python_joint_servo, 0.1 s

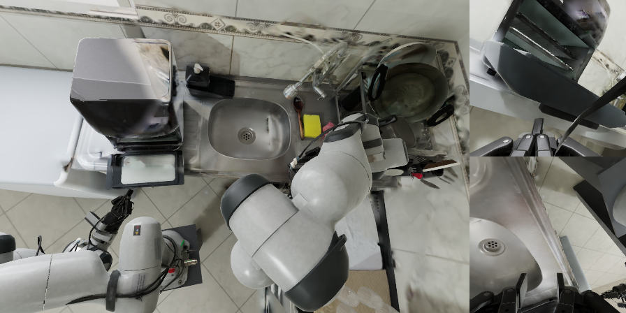R joints -92 -31 36 -157 40 98 43, 232 -358 199, 14 54 -83, -84 51 19, 40. L joints 83 56 0 -133 -61 90 161, 261 356 1, 80 -59 10, -56 -69 45, 0. Camera 97 -13 1014, 25 -12 -96, -16 -98 8
right.servo_j([-1.605, -0.541, 0.628, -2.736, 0.699, 1.712, 0.743])
right.gripper.move(0.040)
left.servo_j([1.446, 0.986, -0.002, -2.326, -1.060, 1.571, 2.814])
left.gripper.move(0.000)

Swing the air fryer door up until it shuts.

left.servo_j([1.458, 0.967, -0.080, -2.341, -1.122, 1.626, 2.763])
